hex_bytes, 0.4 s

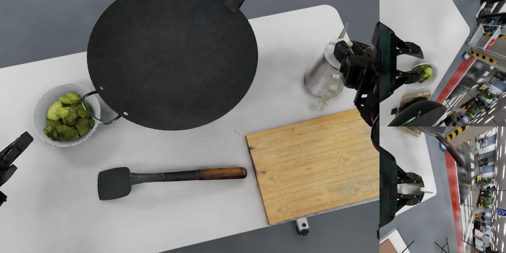R 376 813 498, 7 56 83, 100 -1 -8, 16. L -400 895 287, 7 66 75, 78 -51 38, 35. Camera 998, 0 94 34, 100 0 0

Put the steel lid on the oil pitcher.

7FD814807800800800FFF800800800800800800A12
